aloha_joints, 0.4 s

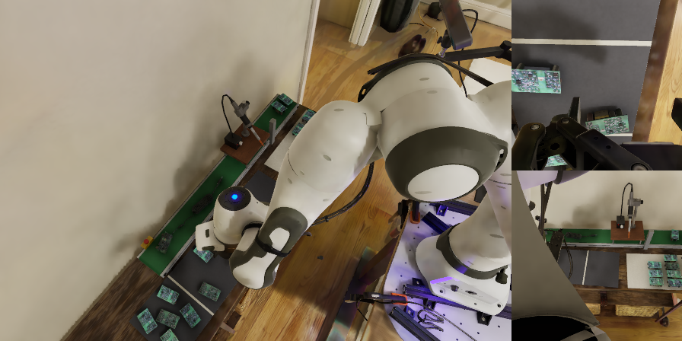R joints 18 43 11 -120 16 169 -77, 494 292 84, 0 21 -98, -100 7 2, 88. Camera 311 430 993, 27 -43 -86, -85 -53 0
[0.310, 0.744, 0.192, -2.100, 0.284, 2.948, -1.338, 1.00]

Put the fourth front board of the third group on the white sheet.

[0.328, 0.850, 0.236, -1.933, 0.228, 2.882, -1.412, 1.00]
